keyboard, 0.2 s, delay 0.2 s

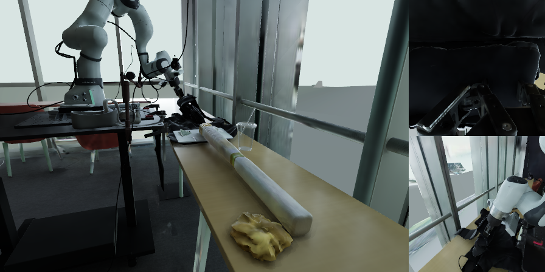R -155 197 1586, 37 92 14, -34 -1 94, 37. Camera 372, 0 28 96, 100 0 0

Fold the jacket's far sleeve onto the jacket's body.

> a9 f10 s4 j1 x37
